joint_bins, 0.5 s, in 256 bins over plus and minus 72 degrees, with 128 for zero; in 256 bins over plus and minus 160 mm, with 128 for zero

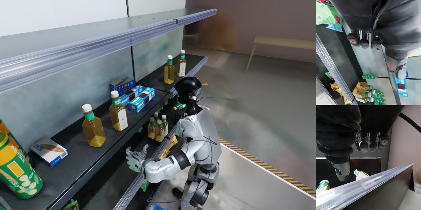R joints -36 -14 -50 -47 -38 5 -28, 179 -317 432, 83 -12 55, 49 63 -60, 65, tips -13 -53 142, -12 -146 139, 8 -81 91, 20 -85 88, 33 -89 77. L joints 61 51 56 5 -92 -20 -61, 84 352 408, 22 -92 -32, 88 32 -34, 65, tips -45 74 111, -37 164 107, -15 99 72, 1 101 74, 16 98 65. Camera -249 661 953, 49 -66 -57, -80 -60 0

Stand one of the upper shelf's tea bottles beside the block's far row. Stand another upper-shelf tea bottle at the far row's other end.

62 68 164 148 80 199 204 255 128 128 128 128 128 128 128 128 128 128 128 128 128 128 128 144 143 163 148 117 147 128 255 128 128 128 128 128 128 128 128 128 128 128 128 128 128 128
